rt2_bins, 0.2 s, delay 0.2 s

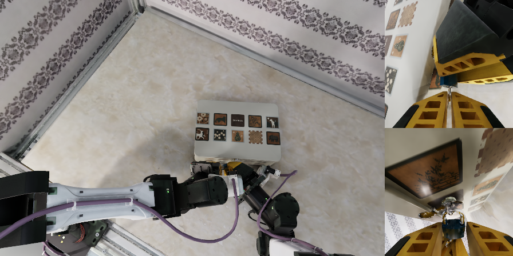R 330 -20 59, 38 91 -17, -35 -3 -94, 23. L 308 7 68, 69 -23 -68, -67 -55 -49, 1. Camera 164 12 752, 30 16 -94, 49 -87 1

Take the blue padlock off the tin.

0 128 128 128 128 128 128 210 128 128 128 109 147 134 255
